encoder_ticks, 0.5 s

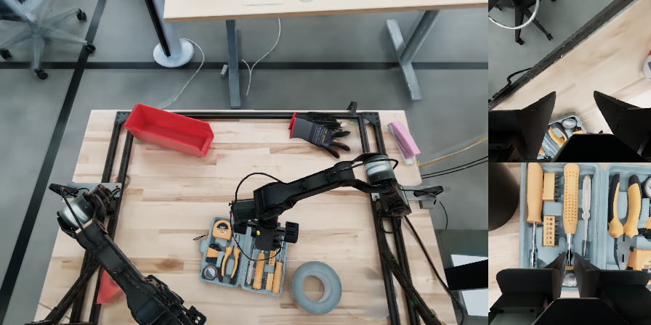R joints 8 120 84 -47 -18 -71, -106 -62 33, -33 6 -94, 17 99 0, 10. L joints -46 122 99 -67 0 77, -295 179 77, 0 0 -100, 55 84 0, 65. Camera -309 -19 1014, 43 2 -90, 1 -100 -2
2142,3417,2999,1508,1838,1236,10,1527,3433,3171,1290,2044,2923,65

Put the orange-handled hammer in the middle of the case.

2145,3414,3014,1487,1844,1237,10,1527,3433,3171,1290,2044,2923,65
